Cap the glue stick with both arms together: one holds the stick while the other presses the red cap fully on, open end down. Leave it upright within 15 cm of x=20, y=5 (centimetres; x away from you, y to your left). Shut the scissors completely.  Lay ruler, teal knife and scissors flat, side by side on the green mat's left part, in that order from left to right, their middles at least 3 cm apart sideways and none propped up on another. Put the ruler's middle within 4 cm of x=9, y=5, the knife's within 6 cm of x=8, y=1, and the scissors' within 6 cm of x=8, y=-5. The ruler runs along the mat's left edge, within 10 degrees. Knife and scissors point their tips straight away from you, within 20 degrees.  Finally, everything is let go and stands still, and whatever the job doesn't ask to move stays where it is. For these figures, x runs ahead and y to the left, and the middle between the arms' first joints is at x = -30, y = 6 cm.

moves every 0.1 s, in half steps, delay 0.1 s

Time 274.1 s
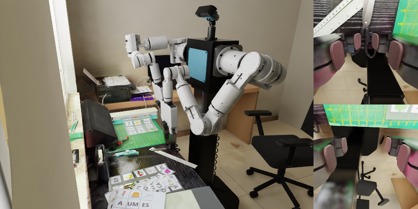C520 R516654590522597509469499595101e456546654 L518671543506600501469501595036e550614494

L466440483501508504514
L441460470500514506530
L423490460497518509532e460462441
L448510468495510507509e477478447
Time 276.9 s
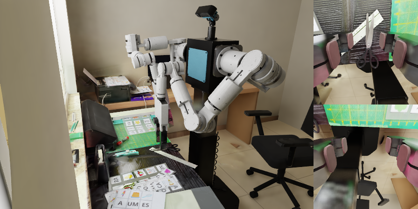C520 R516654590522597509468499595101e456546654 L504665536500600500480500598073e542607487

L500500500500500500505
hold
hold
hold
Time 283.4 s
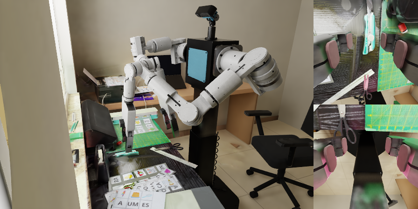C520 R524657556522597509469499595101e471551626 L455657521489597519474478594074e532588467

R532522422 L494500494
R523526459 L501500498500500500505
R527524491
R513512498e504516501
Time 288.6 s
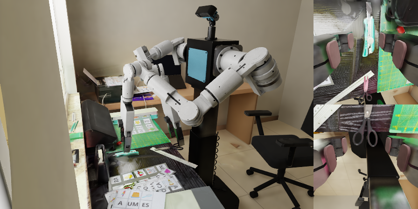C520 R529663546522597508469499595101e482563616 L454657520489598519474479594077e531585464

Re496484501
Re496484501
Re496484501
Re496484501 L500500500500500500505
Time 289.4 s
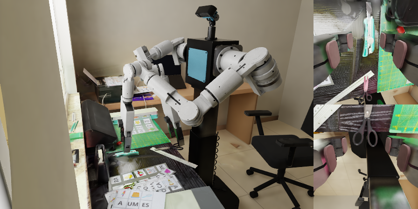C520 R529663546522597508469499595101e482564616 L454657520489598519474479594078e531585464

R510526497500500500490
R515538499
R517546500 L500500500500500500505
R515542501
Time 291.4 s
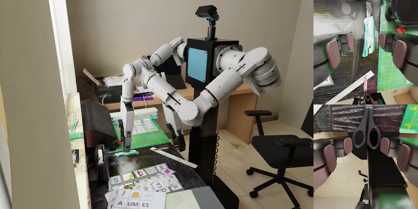C520 R532675547522597508469499595063e487576617 L454657520489598519474479594074e531585464

hold
hold
hold
hold
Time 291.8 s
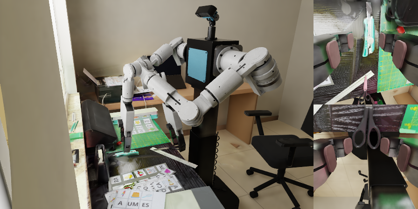C520 R532675547522597508469499595063e487576617 L454657520489598519474479594077e531585464

hold
hold
hold
hold
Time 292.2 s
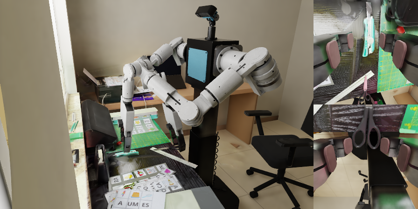C520 R532675547522597508469499595063e487576617 L454657520489598519474479594078e531585464

hold
hold
hold
L500500500500500500505
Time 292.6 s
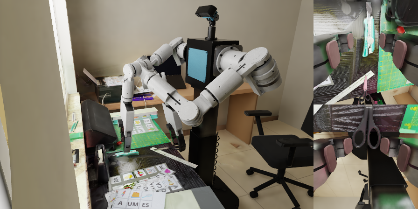C520 R532675547522597508469499595063e487576617 L454657520489598519474479594078e531585464

hold
hold
hold
hold
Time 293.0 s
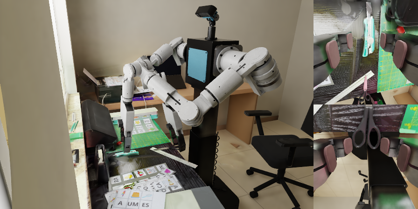C520 R532675547522597508469499595063e487576617 L454657520489598519474479594078e531585464

hold
hold
hold
hold
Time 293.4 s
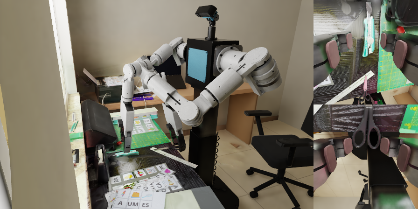C520 R532675547522597508469499595063e487576617 L454657520489598519474479594077e531585464

hold
hold
hold
hold
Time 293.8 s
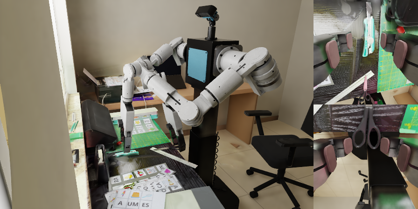C520 R532675547522597508469499595063e487576617 L454657520489598519474479594074e531585464

hold
L500500500500500500505
hold
hold
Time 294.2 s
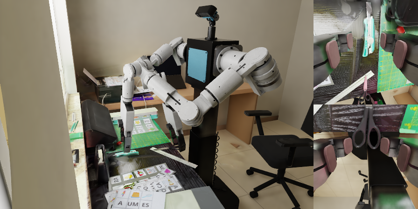C520 R532675547522597508469499595063e487576617 L454657520489598519474479594072e531585464

hold
hold
hold
hold
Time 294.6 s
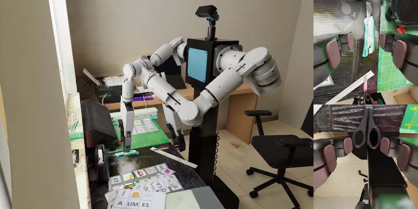C520 R532675547522597508469499595063e487576617 L454657520489598519474479594072e531585464

L500500500500500500505
hold
hold
hold
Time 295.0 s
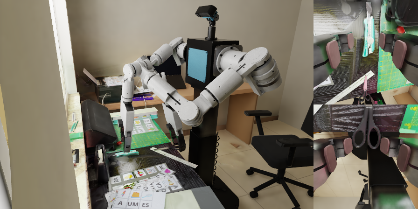C520 R532675547522597508469499595063e487576617 L454657520489598519474479594075e531585464

hold
hold
hold
L500500500500500500506
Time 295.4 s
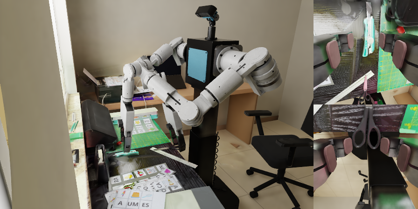C520 R532675547522597508469499595063e487576617 L454657520489598519474479594078e531585464

hold
hold
hold
hold
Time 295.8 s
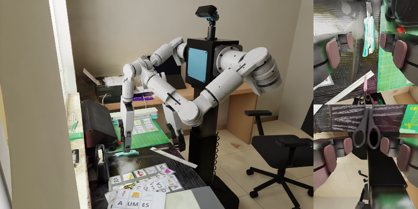C520 R532675547522597508469499595063e487576617 L454657520489598519474479594078e531585464

hold
hold
L500500500500500500506
hold
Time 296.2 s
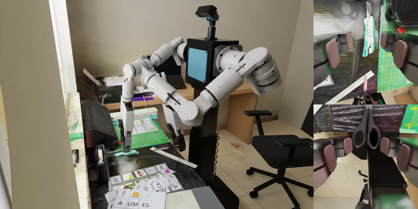C520 R532675547522597508469499595063e487576617 L454657520489598519474479594077e531585464

hold
hold
hold
hold
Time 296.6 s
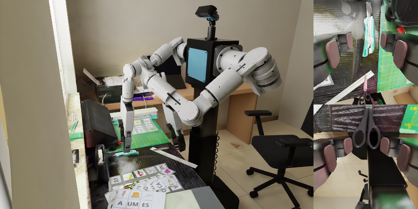C520 R532675547522597508469499595063e487576617 L454657520489598519474479594074e531585464

hold
L500500500500500500505
hold
hold
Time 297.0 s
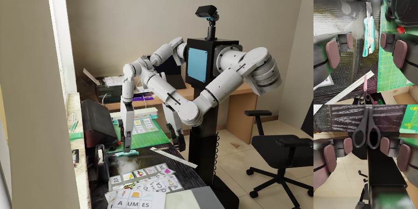C520 R532675547522597508469499595063e487576617 L454657520489598519474479594073e531585464

hold
hold
hold
hold
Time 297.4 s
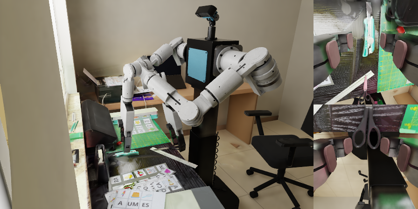C520 R532675547522597508469499595063e487576617 L454657520489598519474479594073e531585464

L500500500500500500505
hold
hold
hold
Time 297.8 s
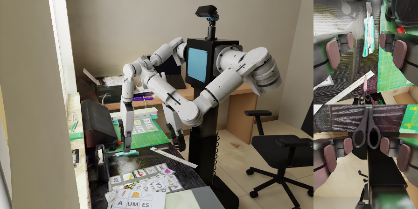C520 R532675547522597508469499595063e487576617 L454657520489598519474479594073e531585464

L500500500500500500505
hold
hold
hold
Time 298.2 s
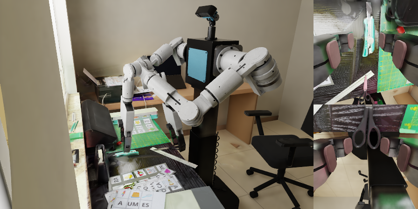C520 R532675547522597508469499595063e487576617 L454657520489598519474479594075e531585464

hold
hold
hold
L500500500500500500506
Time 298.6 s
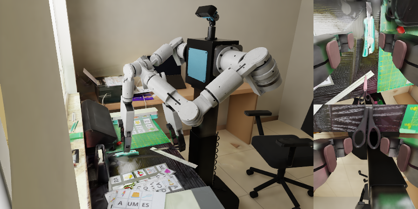C520 R532675547522597508469499595063e487576617 L454657520489598519474479594077e531585464

hold
hold
L500500500500500500505
hold
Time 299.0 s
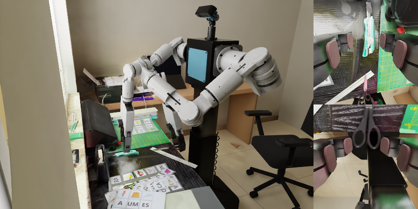C520 R532675547522597508469499595063e487576617 L454657520489598519474479594078e531585464

hold
hold
hold
hold
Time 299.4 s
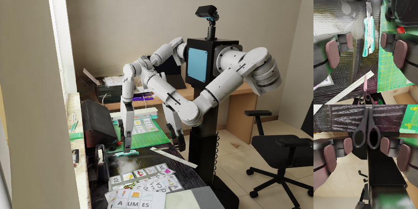C520 R532675547522597508469499595063e487576617 L454657520489598519474479594076e531585464

R500486500
R500472500
R490448511
R479430524500500500500
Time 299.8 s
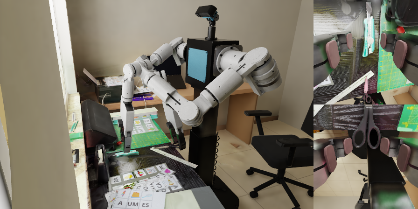C520 R532669548522597509468499595063e484575619 L454657520489598519474479594073e531585463

R446454555499500497500
R419484583502500494500 Le498490489
R408496596502502494500 L499502504496500499500e492482499
R410496595501502496500 L497504503492500497500
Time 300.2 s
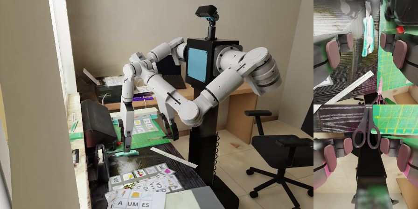C520 R519662563526596509469500595063e473574631 L454658520489598519474479594073e530583465

R413498594501500496500 L497510520485500495500
R414498592502500494500 L494514528477500492500
R421500584502502494500 L495518530477502492500
R431504573 L496526522481500493500
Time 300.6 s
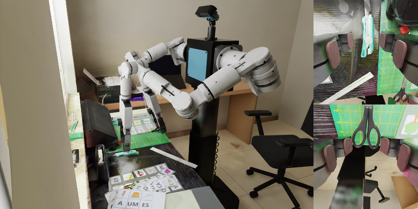C520 R501662582530595510469500595063e463574649 L453661525495600505473494596074e525577475

R458516545e481492546 L497524514491500497500
R484528515e494498517 L500520506
R497518503 L500512500
R499504502 L500504500500500500505
